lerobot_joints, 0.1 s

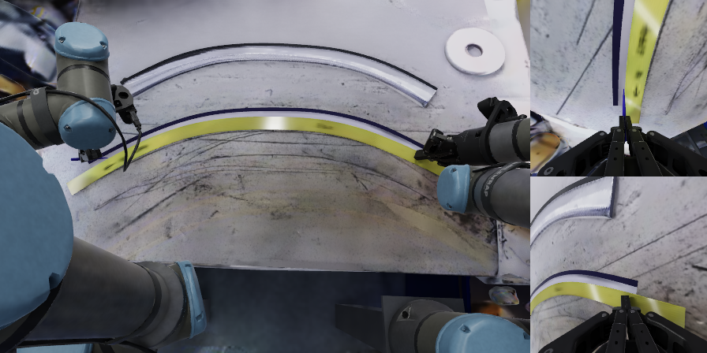R joints -93 -103 -145 -10 119 26, 391 -333 17, 23 45 -86, -38 -77 -50, 0. L joints -69 -96 -133 -48 118 74, 351 428 56, -27 38 -88, -82 -57 0, 5. Camera 75 -4 752, 32 4 -95, 4 -100 -2
{"right_j1.pos": -93.3, "right_j2.pos": -103.1, "right_j3.pos": -144.8, "right_j4.pos": -10.0, "right_j5.pos": 118.9, "right_j6.pos": 25.8, "right_grip.pos": 0, "left_j1.pos": -69.4, "left_j2.pos": -95.9, "left_j3.pos": -132.8, "left_j4.pos": -48.5, "left_j5.pos": 118.4, "left_j6.pos": 73.9, "left_grip.pos": 6}

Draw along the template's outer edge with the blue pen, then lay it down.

{"right_j1.pos": -93.3, "right_j2.pos": -103.1, "right_j3.pos": -144.8, "right_j4.pos": -10.0, "right_j5.pos": 118.9, "right_j6.pos": 25.8, "right_grip.pos": 0, "left_j1.pos": -68.5, "left_j2.pos": -95.7, "left_j3.pos": -133.3, "left_j4.pos": -47.7, "left_j5.pos": 118.5, "left_j6.pos": 74.8, "left_grip.pos": 0}
